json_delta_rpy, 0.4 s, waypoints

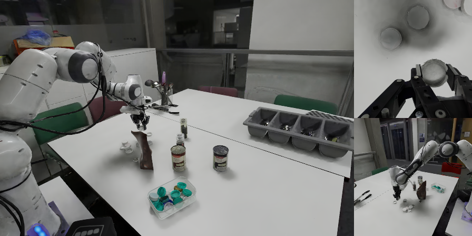R 653 255 82, 0 -1 -100, -31 95 -1, 39. Camera 30 -659 636, 66 63 -42, 67 -74 -6

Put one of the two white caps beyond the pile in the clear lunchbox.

{"arm": {"position": {"x": -184.9, "y": -31.5, "z": 41.9}, "rotation": {"roll": 0.7, "pitch": 0.2, "yaw": 7.1}, "grip": 0.00}}
